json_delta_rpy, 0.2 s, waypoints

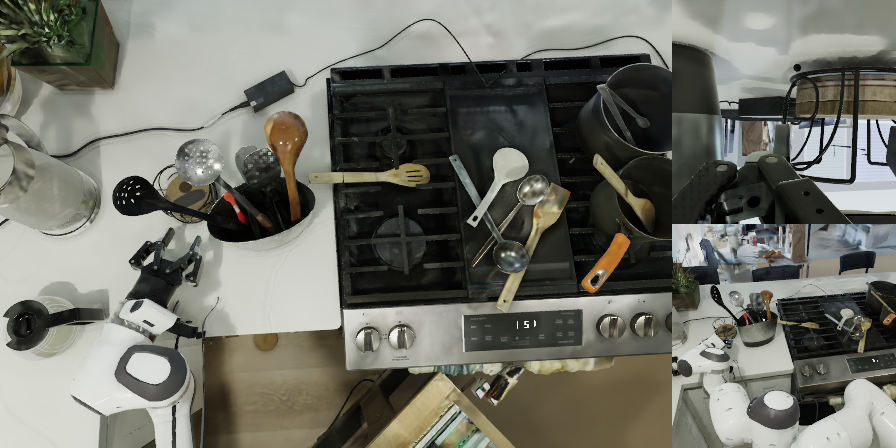R 761 1 59, 46 -80 -38, 86 51 -2, 52. Camera 422 -114 942, 16 -15 -98, -69 -73 0

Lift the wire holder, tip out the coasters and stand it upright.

{"arm": {"position": {"x": 18.3, "y": 15.2, "z": 20.3}, "rotation": {"roll": -0.6, "pitch": -1.4, "yaw": 2.0}}}
